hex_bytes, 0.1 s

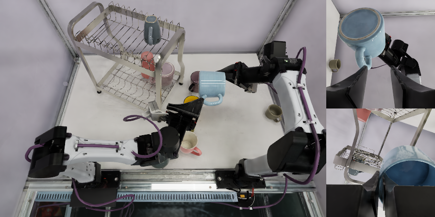R 196 545 458, -70 59 40, -21 37 -91, 4. L 102 523 315, 36 -4 93, 3 -100 -6, 39. Camera 848, -2 87 50, 100 2 0

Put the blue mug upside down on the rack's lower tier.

7F77FF7FB800800800FFF8057FC80280080080090A
